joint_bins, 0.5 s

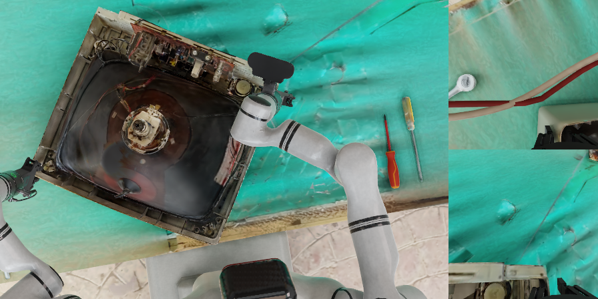R joints 83 100 -146 -48 -117 -83 263, 460 -178 121, 26 -36 -89, -48 -85 21, 23. L joints -27 -89 58 60 142 100 -218, 354 429 101, 17 -14 -97, 85 -48 22, 22. Camera 253 97 1449, 7 -9 -99, -15 -99 8

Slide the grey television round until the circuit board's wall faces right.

126 126 130 128 130 126 128 71 123 129 128 123 128 127 130 71
